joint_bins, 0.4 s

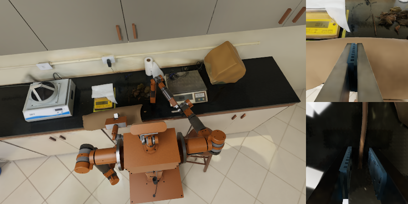R joints 160 -103 -121 -31 26 97 -53, 574 -68 12, 1 0 -100, 99 -17 1, 18. L joints -72 -98 149 -143 59 89 -24, 388 247 141, 82 2 -57, 3 -100 -1, 0. Camera -200 -9 1369, 48 -3 -88, -11 -99 -2

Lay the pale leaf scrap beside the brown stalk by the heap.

131 128 130 122 128 137 130 52 128 127 128 128 128 127 129 0
